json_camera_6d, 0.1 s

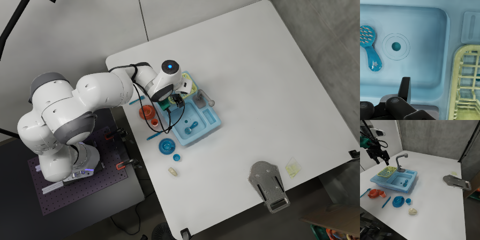R -30 -108 1278, 2 29 96, -55 -80 25, 82. Camera 1449, 0 -27 -96
{"arm": {"position": [-0.030, -0.108, 1.278], "rotation": [-0.835, 0.531, -0.143, -0.549, -0.797, 0.251], "gripper": 0.082}}

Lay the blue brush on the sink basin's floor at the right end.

{"arm": {"position": [-0.037, -0.119, 1.277], "rotation": [-0.851, 0.506, -0.143, -0.526, -0.819, 0.230], "gripper": 0.087}}
